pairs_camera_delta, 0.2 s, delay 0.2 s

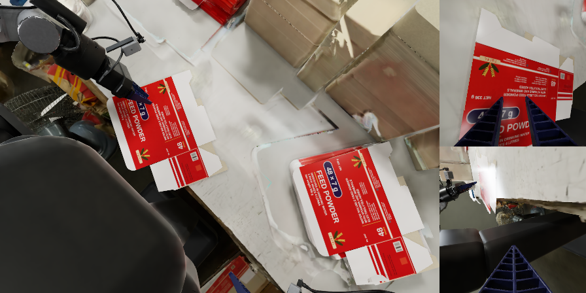R 32 315 634, -54 -62 57, 29 50 82, 0. L -202 -135 724, 62 33 71, 42 63 -65, 36. Camera 739, 0 -15 -99

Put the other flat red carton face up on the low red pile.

L: position x=-117 y=+42 z=-21 rotation rx=-24.8 ry=+5.2 rz=-13.4 grip=+1
